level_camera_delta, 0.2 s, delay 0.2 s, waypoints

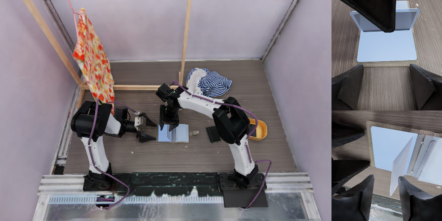R -17 909 421, -25 97 -1, 97 25 1, 38. L -76 950 420, 98 18 -2, -2 1 -100, 71. Camera 968, -2 87 50, 100 2 0

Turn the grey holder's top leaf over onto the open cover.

R492510503501503505498 L500500500499500501499
